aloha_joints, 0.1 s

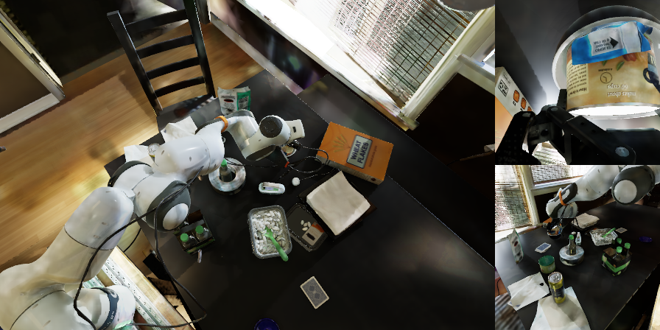R joints 6 71 -14 -59 34 155 -28, 874 -39 80, 47 5 -88, -11 99 0, 85. Camera 311 -319 1065, 33 30 -89, 65 -76 -1
[0.106, 1.233, -0.244, -1.034, 0.594, 2.704, -0.494, 0.96]

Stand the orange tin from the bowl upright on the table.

[0.111, 1.206, -0.259, -1.025, 0.582, 2.670, -0.476, 0.80]
